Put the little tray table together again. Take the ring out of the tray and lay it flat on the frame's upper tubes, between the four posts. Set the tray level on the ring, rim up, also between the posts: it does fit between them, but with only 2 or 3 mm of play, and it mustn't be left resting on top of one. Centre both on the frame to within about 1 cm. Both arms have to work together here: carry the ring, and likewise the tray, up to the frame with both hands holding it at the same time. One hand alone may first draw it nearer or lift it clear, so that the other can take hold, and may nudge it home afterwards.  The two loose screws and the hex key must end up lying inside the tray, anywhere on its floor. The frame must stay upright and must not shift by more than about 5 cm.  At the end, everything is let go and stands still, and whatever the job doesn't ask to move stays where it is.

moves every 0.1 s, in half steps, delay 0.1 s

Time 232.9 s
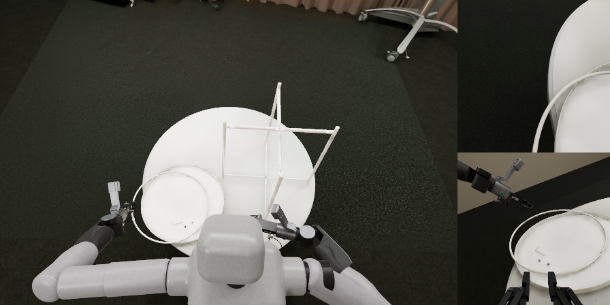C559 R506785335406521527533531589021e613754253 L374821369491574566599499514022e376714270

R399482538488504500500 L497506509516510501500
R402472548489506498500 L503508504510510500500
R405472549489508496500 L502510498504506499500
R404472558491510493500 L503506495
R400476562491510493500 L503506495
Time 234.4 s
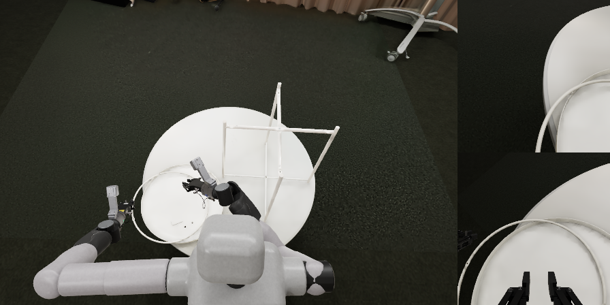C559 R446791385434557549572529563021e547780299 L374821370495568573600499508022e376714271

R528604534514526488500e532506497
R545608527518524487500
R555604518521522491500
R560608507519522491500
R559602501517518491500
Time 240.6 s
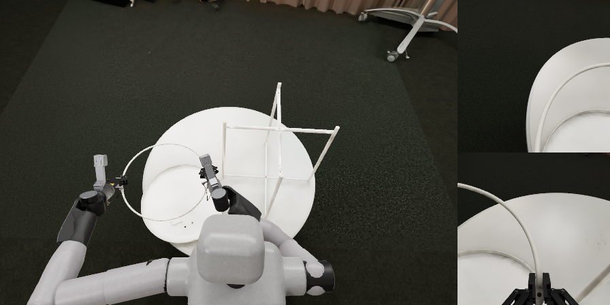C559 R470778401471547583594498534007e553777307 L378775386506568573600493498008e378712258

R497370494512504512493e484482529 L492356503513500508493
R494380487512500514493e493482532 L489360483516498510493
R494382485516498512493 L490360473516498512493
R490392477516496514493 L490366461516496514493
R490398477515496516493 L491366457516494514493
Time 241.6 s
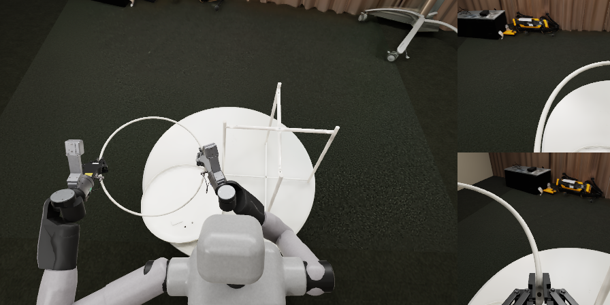C559 R473728393460522589592507540007e552771316 L383714372492551586600509504008e382715245

R586410507513504504494e548476535 L578416506515502504493
R597422511512506500494e560472535 L586436517512504502493
R603424514514506498494 L589446524512504500493
R610432517512508496494 L594458532510506496493
R612434519510508496494 L597464537509506494493
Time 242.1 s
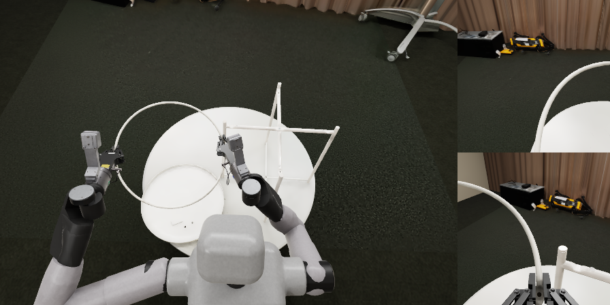C559 R496711395463516591593502538007e564766322 L405700376495543590600508501008e379714257

R617436522507510495494e571462525 L601468547507508493493
R617436526505512495494e579452528 L602472555505510493493
R616434532505514491494 L597478566503512491493
R611438535505514491494 L594484570500512490493
R604442542500516488494e591416522 L590492585496512486493
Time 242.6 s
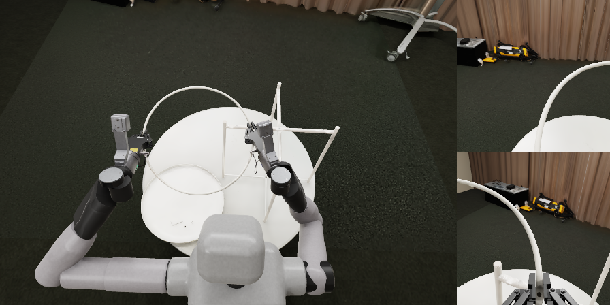C559 R522699402470516594595495531007e579755328 L429694390506540591600501493008e378711283

R603446549496518486494e592402520 L588500595492514485493
R590448555492520485494 L577508605489514483493
R578454559490520485494 L568514609485516484493
R562460557488518488494e552388510 L555522607483514484493
R555466554486516488494e547386503 L550524601482514487493
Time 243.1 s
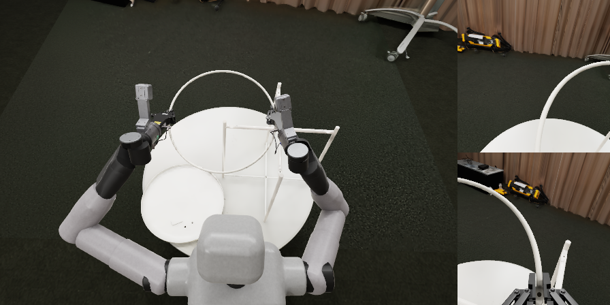C559 R541691416486529595597486518007e595733331 L448697415523548585597487481008e387709310

R560472545486518490494 L555524593482514489493
R565476538487518492494 L562522585482514491493
R580486522487520496494 L578518573483516495493
R590494508488522498494 L591516565484518499493
R608508481490524504494 L608512546488520504493
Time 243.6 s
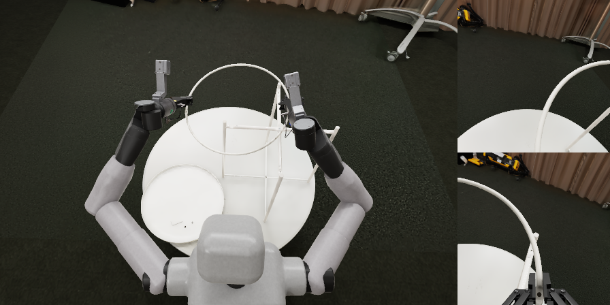C559 R557691423502544590598481507007e605714327 L465704435538559572593477470008e403705328

R617520461493526507494 L618510530491522507493
R618530441498524511494 L619506512494522511493e574448535
R613534432500524512494 L615502498496520513493e568444522
R604540429500522512494 L606500493499518516493
R598546430500520512494 L606504493500518514493
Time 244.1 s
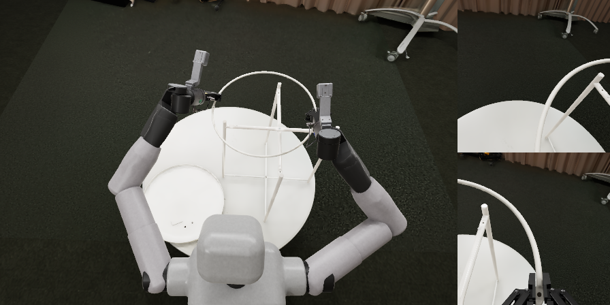C559 R583699410514549586599491489007e621709308 L494707438544566560587483454008e422696338

R578546443500516510494e542508404 L586510495500514510493
R562542456499514508494e530502418 L566514496499510508493e541468502
R536526474501508504494 L536510498501506504493e517468495
R518514487 L512504502
R505506495
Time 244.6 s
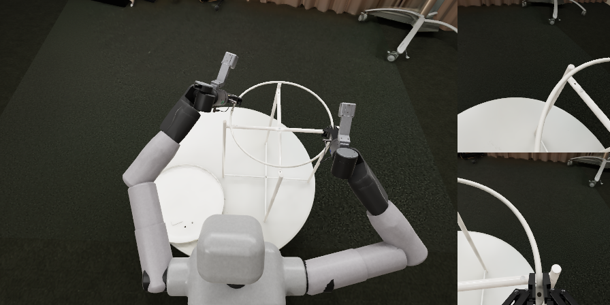C559 R595708401519550584598496480007e628711291 L509710436546569556584488446008e432691340

L496498503
L494496503
L494496503
L494496503
L494496503
L494496503
L496498503
L496498503
L496498503
L496498503
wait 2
R502504500498502500494 L498506502498500502493
R502508500496502501494 L501512504496500501493
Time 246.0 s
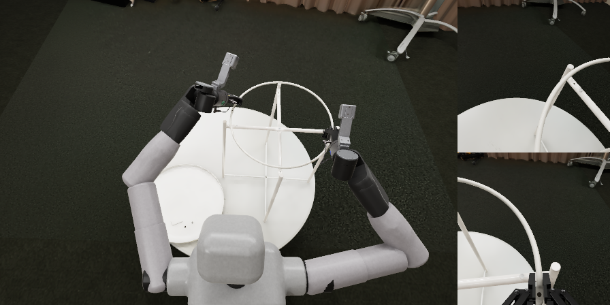C559 R595709400519550584598497480007e628711290 L509710436546569556583488446008e432690340

R504518499492504501494 L503524508492502501493
R506524499490504502494 L506536509490502502493e522486501
R504532501492502499494 L503544506492502503493e514488498
R502538502 L497542505
R500538500 L498540502
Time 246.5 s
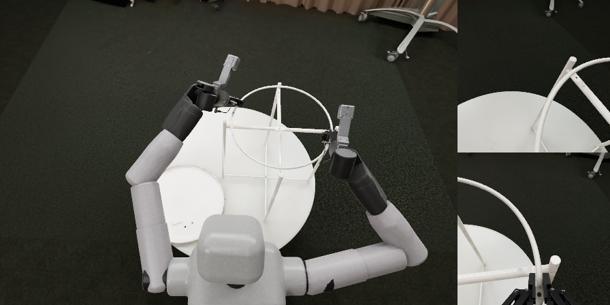C559 R596715400520555581598496478007e628712291 L510717438546572552583486446008e435689340

R502536498 L500538500
R502524500 L498528500e497494496
R502516500 L498520500e499486494
R500508500 L496508501
R500506498 L496504501
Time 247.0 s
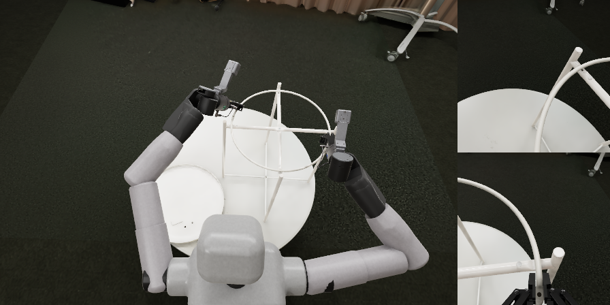C559 R596719400520555581598496478007e629712289 L510722438546573551583486446008e434689340

L498504500
L498504500
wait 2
R502502500498502500516 L498502500498500500515
R502502500498502500516 L498502500498500500515
R500500502500500500512 L500502500500500500512
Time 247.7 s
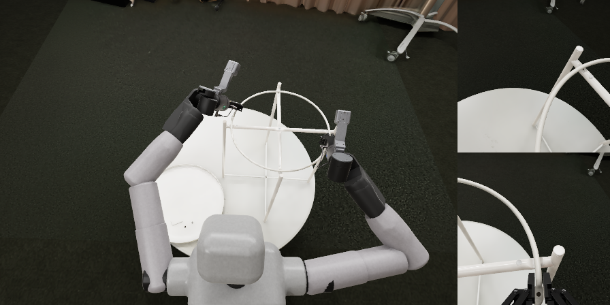C559 R597720400522555580597496477020e629713289 L509722439545573552583486446019e434689340

R492502501 L509502494
R492502501 L509502493
R494502501 L507502495
R496500501 L507502495
R494484501 L504490497
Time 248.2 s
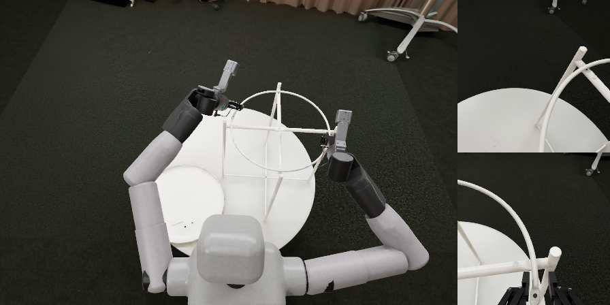C559 R597719400521555581597496477021e629712289 L509723438545573551583486446021e434688339

R494468501502498502500 L502480498
R483446507511488504500 L491460497500496498500
R473438510519480505500 L483444497500494498500
R473452510521478505500 L458450492503488495500e468468479
R471470509521478507500 L436464490503484493500e439476471
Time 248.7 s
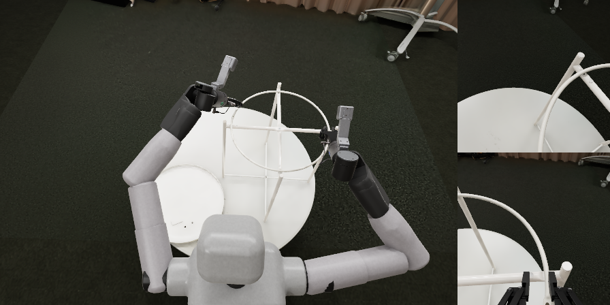C559 R591709402509547588599501490021e629712287 L507714437545572553585484450021e431686337

R471486507520478509500 L415494487503480495500
R473492506517480507500 L419508484503480493500
R473498506518480509500 L421528476501482496500
R467502509518478511500 L419532476503482495500
R467506509518476511500 L417540473503484495500e420542466
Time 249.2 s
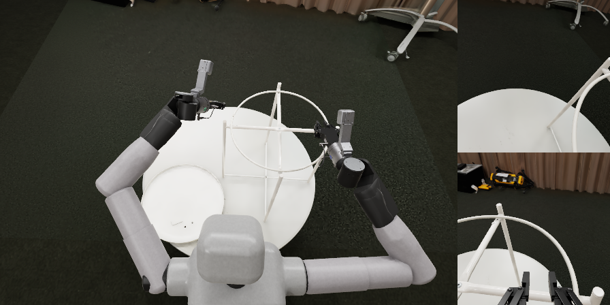C559 R582705405486530594599510511021e630713279 L486717433538568562592481465021e413687329

R461508510518474513500 L414548471501484496500e423550463
R451510508519474515500 L420554468499486496500
R442510507517472518500 L422554466500488498500
R417506501515470516500 L424556465502488500500
R398500498514470514500 L421562464502488500500
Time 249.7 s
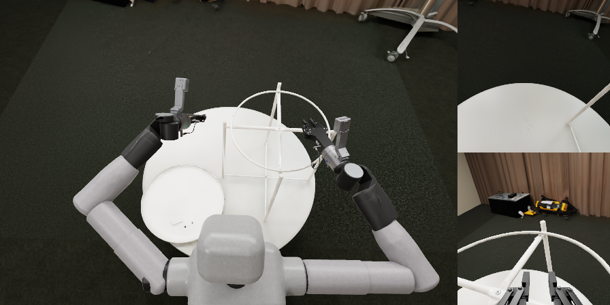C559 R567705407460509591591519538021e630713277 L465728426531566568595480476021e396696319

R375494487511472506500 L427566461500490502500
R367492480506476501500 L427568463500490502500e455546448
R362482473503482493500 L431570462500490502500e459546448
R363476469502486489500e479532586 L433572462500490500500
R365468463502488488500e469536596 L437572461502490502500
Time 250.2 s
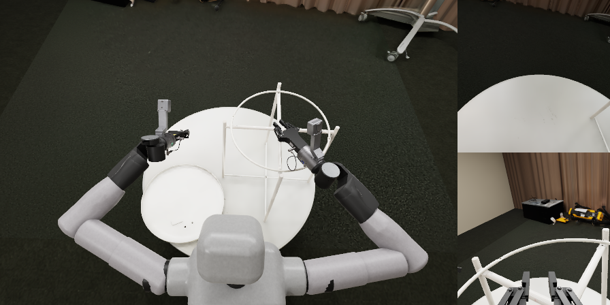C559 R536702402445506583583515554021e627716292 L447744418524565572597482485021e385705306

R370480462498490486500 L437576461501490504500
R376484461498492484500 L441580461501492504500
R380478460502494486500 L441578461503492504500
R382494460502496486500 L441582459501492504500
R382508458500496486500e413512603 L443582458501492504500
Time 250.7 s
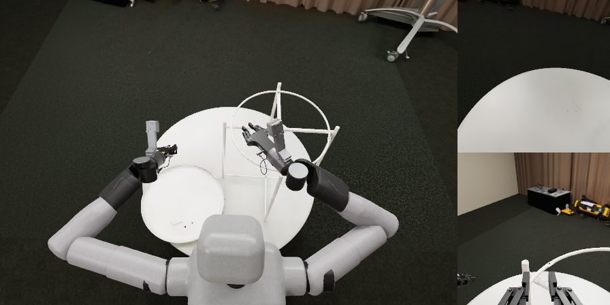C559 R508700395445515582583505555021e614720316 L432762409515564576599486492021e379711292

R382536458498496486500e405526594 L445582458500492502500
R382558456496496488500 L445584458498494502500
R400592459497500492500 L443584458499494504500
R419608464497502496500 L443582458499492504500
R443630471496502499500 L444584456499492504500
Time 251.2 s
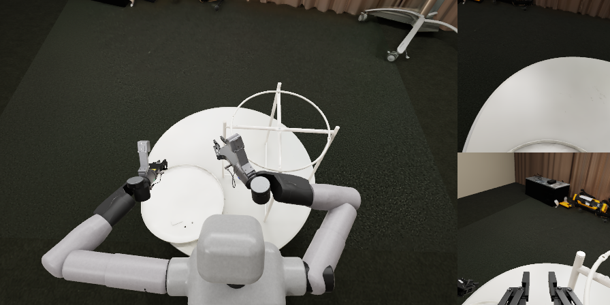C559 R484716387448521583585499553021e596728332 L418781400508563577599490497021e377714282

R460632476496502501500e466594489 L445584458499494504500
R477640481496504501500e478604473 L443586458499494504500
R484642486494506503500 L441584459499494504500
R493646493492508503500 L443584456499494504500
R495646497492508501500e490584451 L443582456499494506500
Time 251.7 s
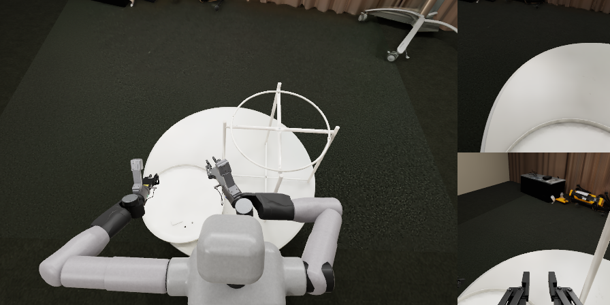C559 R478746384452519586587501549021e589747329 L404800392503562579600494502021e377715279

R500648500492510499500e487588443 L442584454499494504500
R504654501490510500500 L444584454499494504500
R509650505490512500500 L444582456499496504500
R514646510491512497500e481562444 L448582455497496505500
R514642514491512497500e477564441 L453570461497496505500
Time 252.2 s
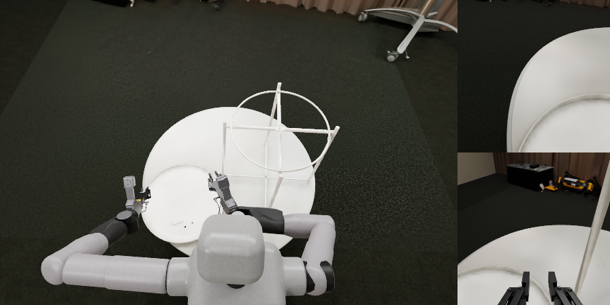C559 R479780386459522589591503541021e585763318 L390819382496561579600498507021e377717281

R519646515488514500500 L462560467
R521640517489516498500 L474542478500498502500
R521636519491516497500 L481530483
R519628519491512497500e459540458 L494514491
R521620519491512497500e457538458 L497506496
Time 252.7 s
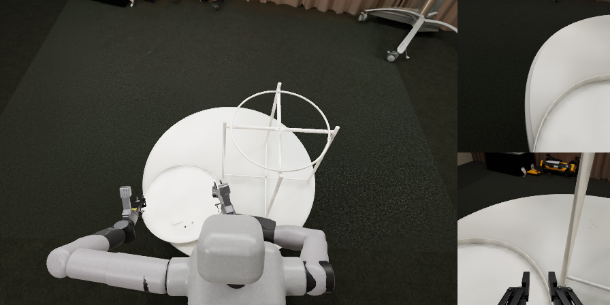C559 R484813391470529591595505530021e578773309 L384828377494561579600499508021e378720284

R520590513492512499500
R511558508494506499500
R503522506
R503506504
hold
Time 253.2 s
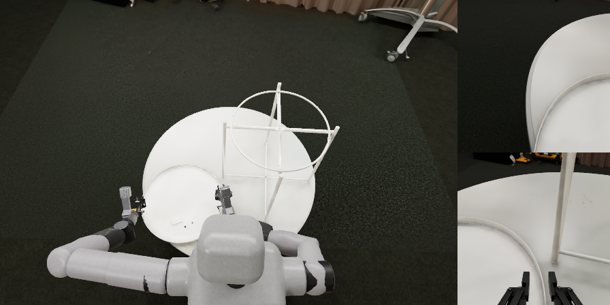C559 R487826393475534591597505524021e573777304 L384828377494561579600499508021e378720285

hold
R500512502 L500514500
R500524500 L500526500
R502546500 L502548498
R500560498 L502560498
R500556498 L503556495
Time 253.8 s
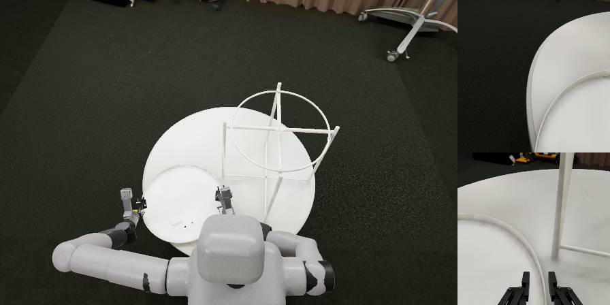C559 R487834393475533591597506524021e570778304 L384836377494561579600499509021e379724290

R500544498 L501544496
R500524498 L500526498
R500514498e488506490 L500514498
R498506498e493506491 L500504500
R500504498
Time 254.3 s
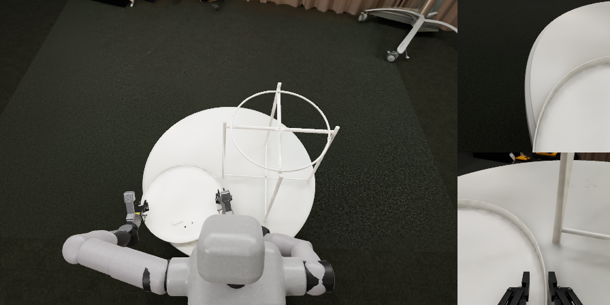C559 R487840393475533591597506524021e566779302 L384842377494561579600499508021e381728294

hold
hold
hold
R500500500500500498478 L500500500500500500478
R500500500500500498478 L500502500500500500478
R500498502500500500488 L500502500500500500488
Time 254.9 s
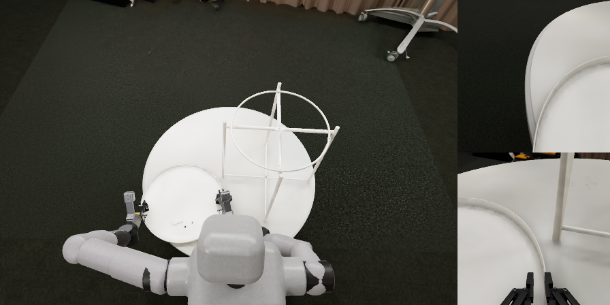C559 R487841393476534591597505524004e566779302 L384842377494561579600499508004e381728294

hold
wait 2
R500490500 L498492500
R500482500 L498484500
R500460502 L496460503
R499438504 L495438507
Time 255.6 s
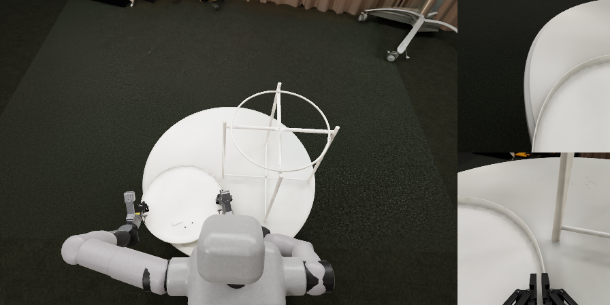C559 R487838392476535590597505524005e568779302 L384840375495563577600499507004e380725291

R496404511504504501496 L493402517
R494380513504504501496 L490378524504502499497
R490362516505504503497e518496499 L486358537506502499497
R491356518505504503497e508500497 L484352541508502501497
R490360516503508506497 L483350545508504501496
